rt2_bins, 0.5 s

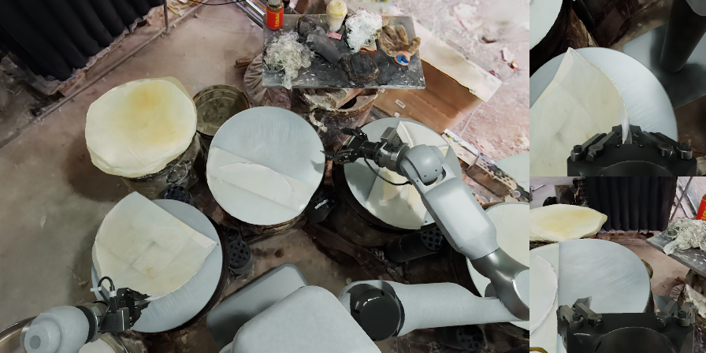R 419 -448 922, 76 31 -58, 37 -93 -1, 88. L 291 228 926, 4 -32 -95, -90 39 -17, 9. Camera 127 -31 1899, 29 -18 -94, -52 -85 0

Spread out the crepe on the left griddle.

0 128 128 128 128 128 128 0 184 111 193 112 90 130 255
